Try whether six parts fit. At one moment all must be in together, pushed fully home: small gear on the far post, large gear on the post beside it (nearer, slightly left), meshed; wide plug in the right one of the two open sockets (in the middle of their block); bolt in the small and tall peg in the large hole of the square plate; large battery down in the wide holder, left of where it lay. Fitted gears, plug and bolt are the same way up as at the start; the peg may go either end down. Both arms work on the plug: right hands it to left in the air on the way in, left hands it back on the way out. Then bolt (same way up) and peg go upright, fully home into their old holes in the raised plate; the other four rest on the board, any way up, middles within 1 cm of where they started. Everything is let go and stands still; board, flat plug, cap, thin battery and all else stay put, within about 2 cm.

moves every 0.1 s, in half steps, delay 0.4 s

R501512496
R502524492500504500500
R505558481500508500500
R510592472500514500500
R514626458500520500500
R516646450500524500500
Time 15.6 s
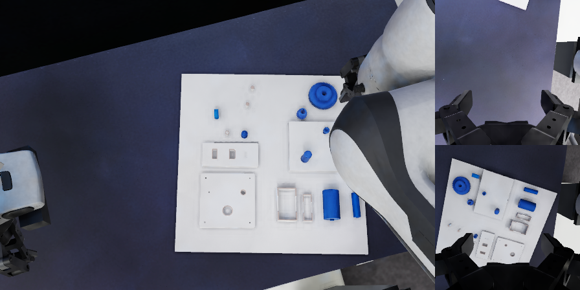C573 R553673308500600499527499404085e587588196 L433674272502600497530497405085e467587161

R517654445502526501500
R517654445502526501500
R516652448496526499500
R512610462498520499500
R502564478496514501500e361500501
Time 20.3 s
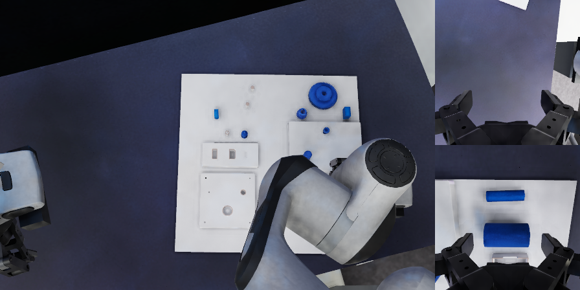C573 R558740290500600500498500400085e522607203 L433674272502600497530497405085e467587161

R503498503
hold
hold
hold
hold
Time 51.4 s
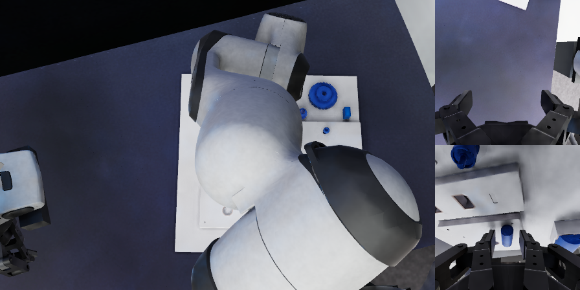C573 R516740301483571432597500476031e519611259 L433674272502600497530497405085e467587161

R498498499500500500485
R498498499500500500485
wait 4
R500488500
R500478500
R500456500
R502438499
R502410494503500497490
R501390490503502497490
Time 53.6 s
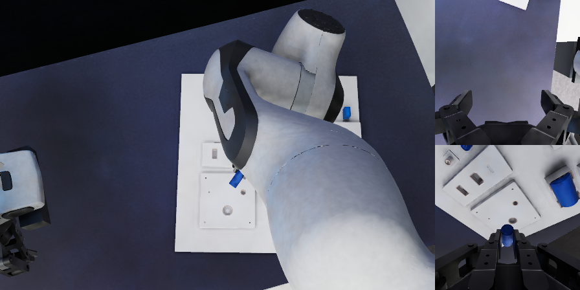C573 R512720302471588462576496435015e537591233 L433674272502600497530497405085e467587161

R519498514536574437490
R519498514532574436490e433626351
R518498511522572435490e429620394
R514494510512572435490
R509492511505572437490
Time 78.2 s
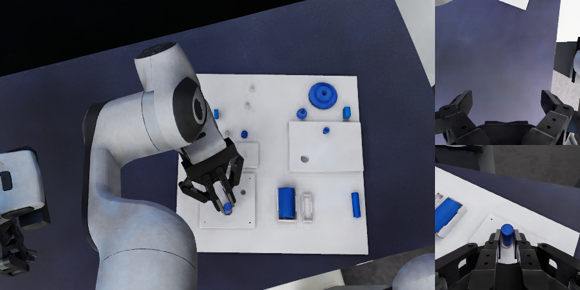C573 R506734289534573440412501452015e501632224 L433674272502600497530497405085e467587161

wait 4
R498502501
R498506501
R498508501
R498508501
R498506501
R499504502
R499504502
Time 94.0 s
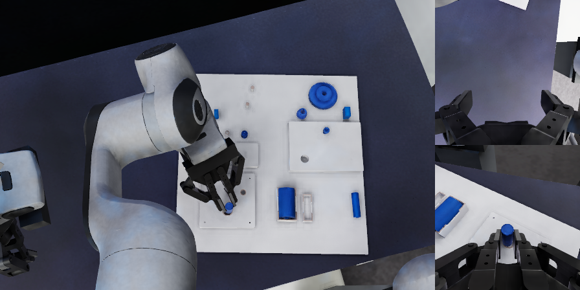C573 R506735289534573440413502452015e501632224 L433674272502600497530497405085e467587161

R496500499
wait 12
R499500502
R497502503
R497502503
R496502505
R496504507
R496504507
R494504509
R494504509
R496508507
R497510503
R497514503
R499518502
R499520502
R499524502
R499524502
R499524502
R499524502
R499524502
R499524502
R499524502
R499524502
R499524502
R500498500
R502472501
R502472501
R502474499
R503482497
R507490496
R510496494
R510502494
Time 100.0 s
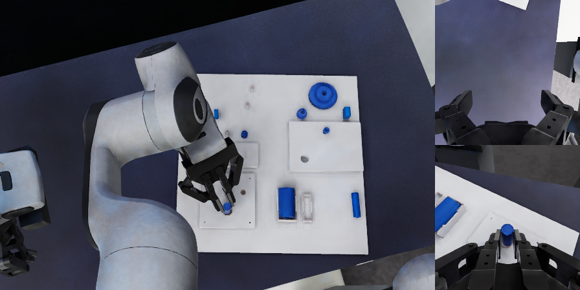C573 R505734289533573440412500452015e502631224 L433674272502600497530497405085e467587161

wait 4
R499504502
R498508501
R498508501
R498510501
R496508501
R496508501
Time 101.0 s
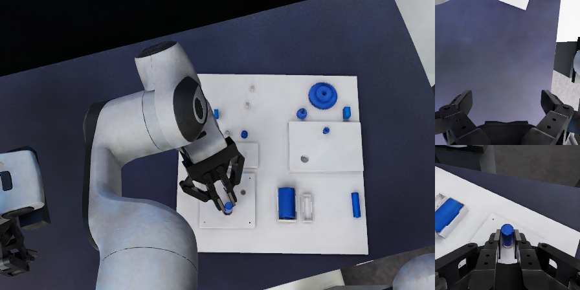C573 R506733289534573440412501452015e502632224 L433674272502600497530497405085e467587161

R494506500
R494506500
R494506498
R494506498
R496504501
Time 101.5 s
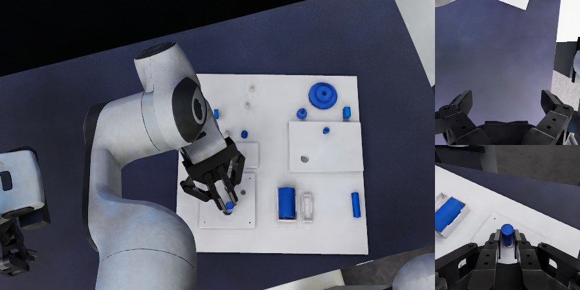C573 R506734290535573441413502451015e501633224 L433674272502600497530497405085e467587161

R496504501
R497502503
R497502503
R497502503
R497502503
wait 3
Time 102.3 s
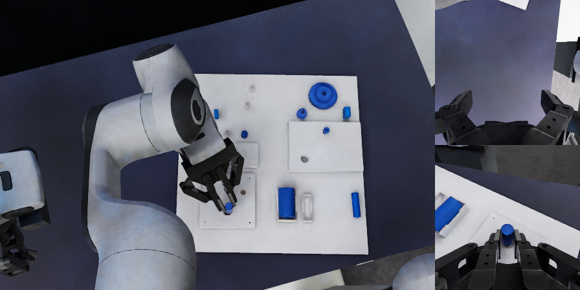C573 R506734289535572441413502451015e501633224 L433674272502600497530497405085e467587161

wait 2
R498502499499500502490
R498504499
R498508501
R498510501
R498514501
R498518501
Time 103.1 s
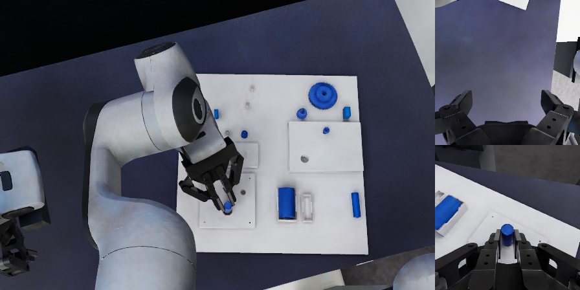C573 R505735290534573440412501452015e501633225 L433674272502600497530497405085e467587161

R498520501
R499524502
R499524502
R499524502
R498524501
R498524501
R498524499
R500524500
R498524501
R498524499
R500498500
R501472498
R501472498
R501474498
R502480494
R503488490
R501492488
R501498488
R501498488
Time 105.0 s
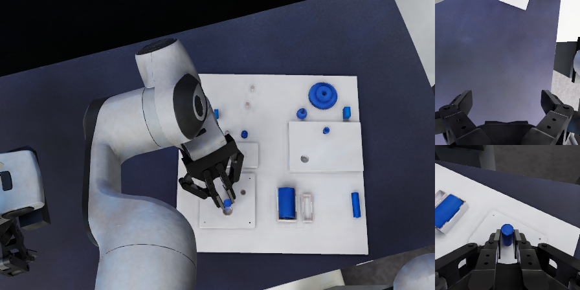C573 R505734291533573440412501452015e501633225 L433674272502600497530497405085e467587161

R503496488
R503494490
R502494492
R502494492
R502494492
R502494492
R502494492
R502494492
R504494495
R504494495
R505494497
R504494499
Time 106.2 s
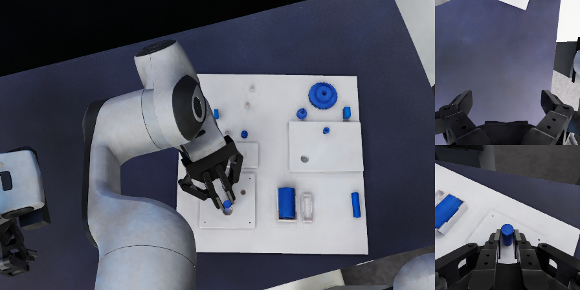C573 R505734290534573440412501452015e501633225 L433674272502600497530497405085e467587161

R502494499
R501494498
R499496498
hold
hold
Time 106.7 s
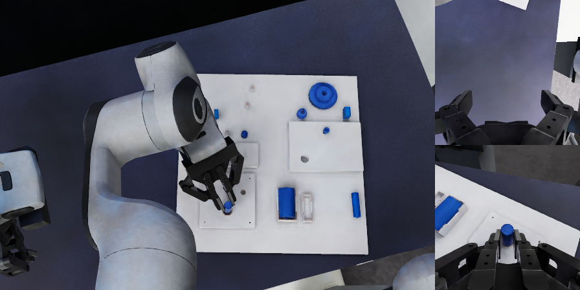C573 R506734290534573440412501452015e501633224 L433674272502600497530497405085e467587161

hold
hold
hold
hold
hold
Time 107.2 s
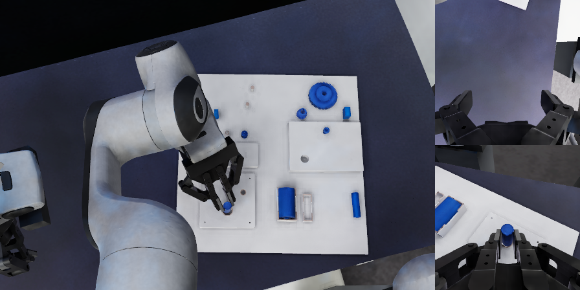C573 R505733289533573440412500452015e501632224 L433674272502600497530497405085e467587161

hold
R500504500
R500508500
R500510500
R500512500
R499510502
R501508504
R500508506
R500508506
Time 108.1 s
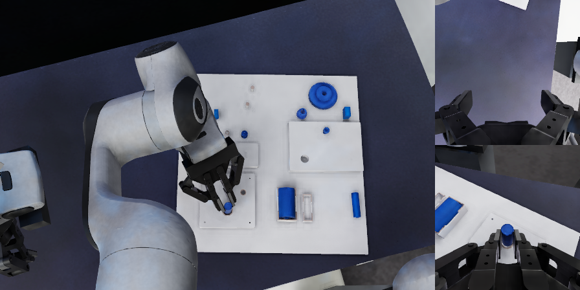C573 R506734289534572440412500452015e501632224 L433674272502600497530497405085e467587161

R500508506
R500506506
R498506506
R498506506
R499504504
R497504503
R498502501
R496502501
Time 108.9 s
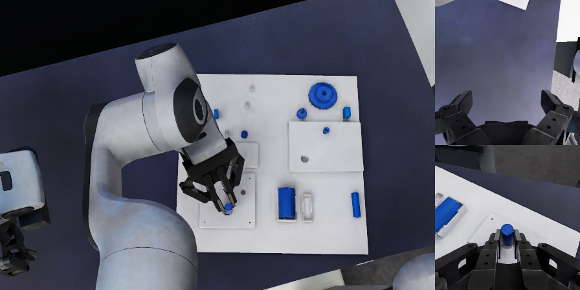C573 R506734289534572440413501452015e501632224 L433674272502600497530497405085e467587161

R496502501
R496502501
R496502501
R496502501
R496502501
R496502501
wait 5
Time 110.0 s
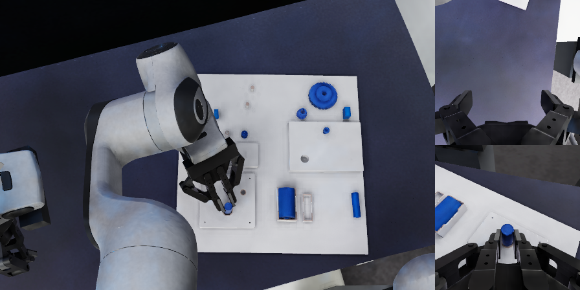C573 R506735289533573440412500452015e501632225 L433674272502600497530497405085e467587161

R501502502
R501504502
R499508504
R498512506
R498514506
R501518504
R501520504
R501524504
R501524504
R501524504
R501524504
R501524504
R501524504
R501524504
R501524504
R501524504
R501498502
R503472503
R503472503
R504474501
R503482497
R505488491
R505494491
R505498491
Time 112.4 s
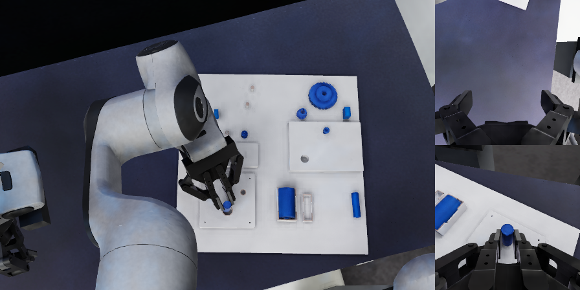C573 R505734290533573440412500452015e501632225 L433674272502600497530497405085e467587161

R505498491
R505498491
R504496493
R506496493
R505496495
R505496495
R505496495
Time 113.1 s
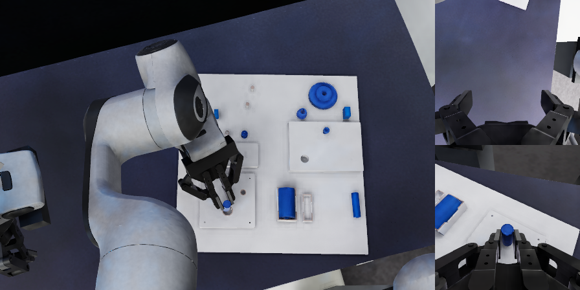C573 R505734290533573440412500452015e501632225 L433674272502600497530497405085e467587161

R505496495
R505496497
R506496500
R506496500
R506496500
R506496502
R504496501
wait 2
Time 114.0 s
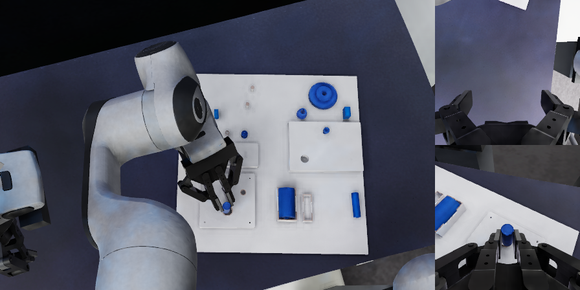C573 R505734289533573440412500452015e501632224 L433674272502600497530497405085e467587161

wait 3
R500504500502500501490
R502508501
R500510500
R499512502
R499512502
R499512504
R499510504
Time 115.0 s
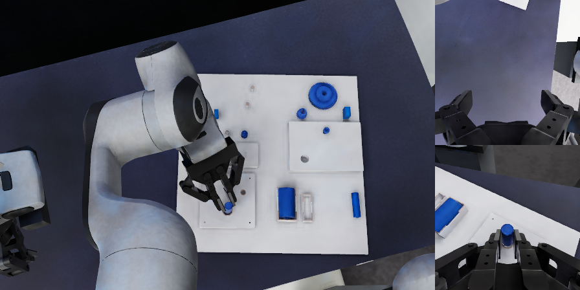C573 R506734289534573440412501452015e501632224 L433674272502600497530497405085e467587161

R497510503
R497510503
R497510503
R497510503
R498508501
R496506501
R496504501
R496502501
R496502501
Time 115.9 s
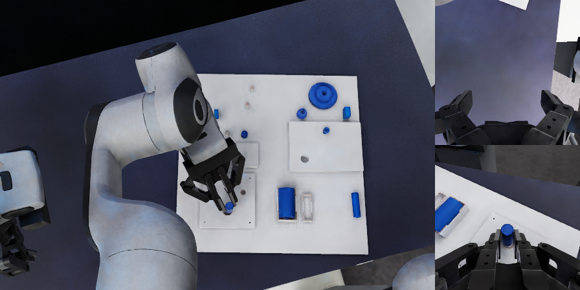C573 R506734289534573441413502452015e501632224 L433674272502600497530497405085e467587161

R496502499
hold
hold
R496502501
R493502502
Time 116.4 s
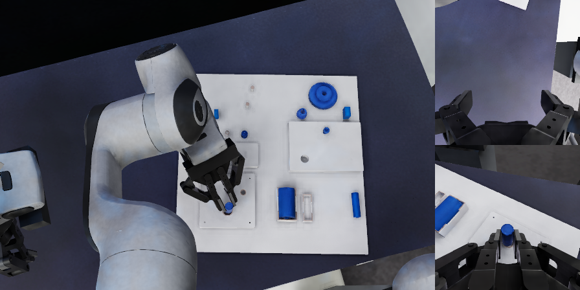C573 R506735289534573441413502452015e501632224 L433674272502600497530497405085e467587161

R493504504
R491504504
R490504506
R488504505
R488506507
R486506506
R490508506
R495512503
R495514503
R495518503
R497520503
R497524503
R497524503
R497524503
R497524503
R497524503
R497524503
R497524503
R497524503
R497524503
R498498501
R500472500
R500472500
R500474500
R500482494
R500490492
R501494490
R501500490
R501500490
R502498492
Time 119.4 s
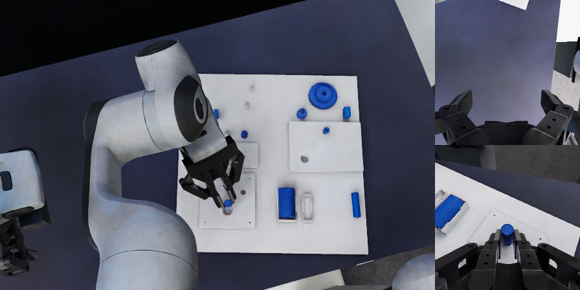C573 R506734291533574442412502452015e501632223 L433674272502600497530497405085e467587161

R504496495
R504494495
R503494497
R503494497
R501494496
R501494496
R501494496
R501494496
R502496499
R502496499
R502496501
R502496501
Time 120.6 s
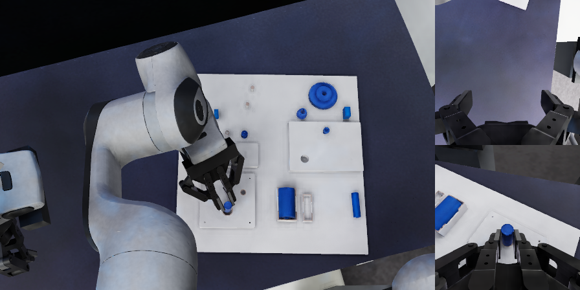C573 R506734290533574441412501452015e501632223 L433674272502600497530497405085e467587161

R502496501
R502496501
R502496501
R502496501
hold
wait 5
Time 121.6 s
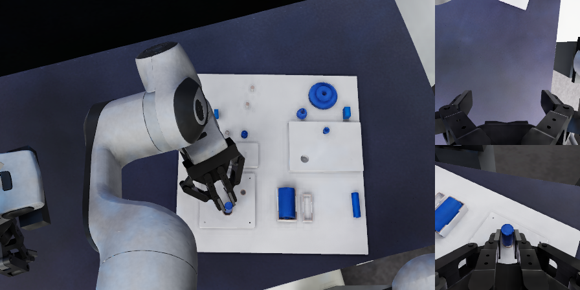C573 R506734290534573441412501452015e501632223 L433674272502600497530497405085e467587161

hold
R496502499
R496506499498500501490
R496506499
R496508499
R496510501
R496510501
R496508501
R496508501
R496508501
R496508501
R495506503
R497504503
R497502503
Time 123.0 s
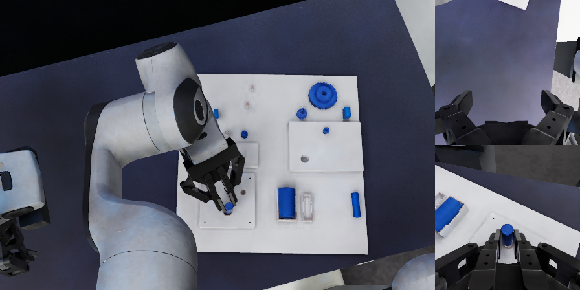C573 R506734289534573441413501452015e501632224 L433674272502600497530497405085e467587161

hold
hold
hold
hold
R496502499
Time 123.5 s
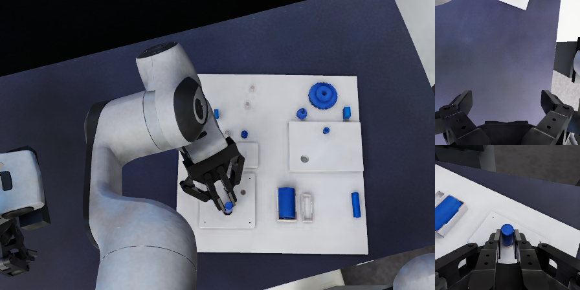C573 R506735290534573440412500452015e501633225 L433674272502600497530497405085e467587161

R496504501
R494504500
R493504502
R493504502
R493504504
R493504504
R493506504
R499508504
R504512501
R504514501
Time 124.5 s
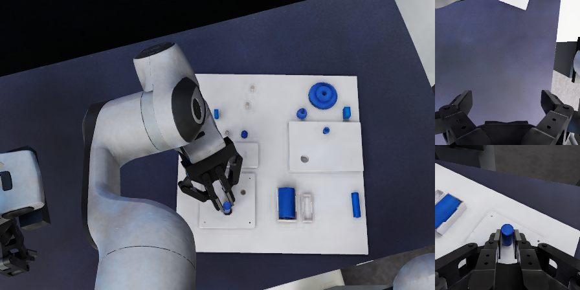C573 R505735290534573440413500451015e501633225 L433674272502600497530497405085e467587161

R504518501
R504520501
R504524499
R504524499
R504524501
R504524501
R504524501
R504524501
R504524501
R504524501
R504524501
R506500500
R507478498
R507478498
R507478498
R508486494
R509494490
R509502490
R509506490
R509506490
